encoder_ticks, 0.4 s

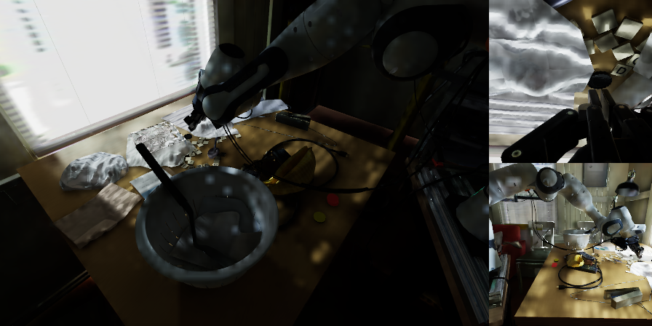R joints -5 67 -12 -67 19 164 -6, 845 -210 49, 50 -15 -85, 29 96 0, 8. Camera 479 472 530, 18 -73 -65, -97 -25 1
1987,2808,1916,1285,2259,3919,1985,8

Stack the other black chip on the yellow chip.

1985,2892,1901,1413,2250,3877,2012,9
